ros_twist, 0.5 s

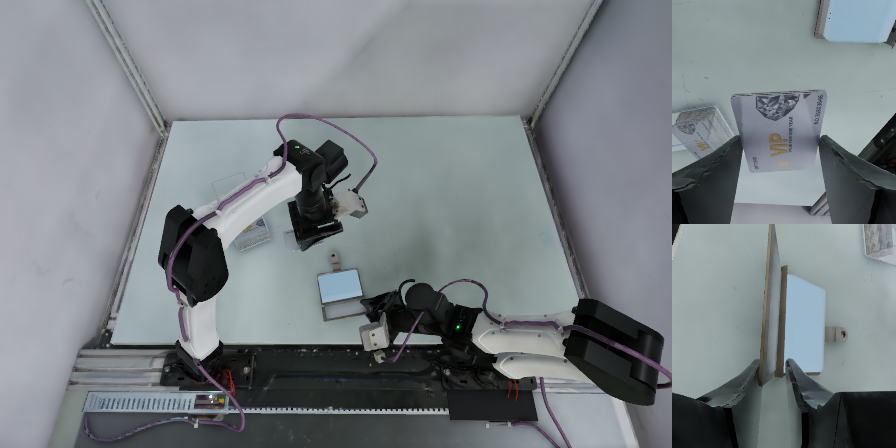R 131 -42 51, 20 87 -46, 69 21 69, 16. L 271 96 136, -2 -9 -100, -96 -26 4, 54. Camera -173 0 944, 51 3 -86, 1 -100 -2

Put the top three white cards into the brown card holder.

right_twist: {linear: {x: 0.000, y: 0.000, z: 0.000}, angular: {x: 0.00, y: 0.00, z: 0.00}}
right_gripper: {position: 0.015}
left_twist: {linear: {x: -0.061, y: -0.106, z: -0.021}, angular: {x: 0.00, y: 0.00, z: -0.13}}
left_gripper: {position: 0.048}
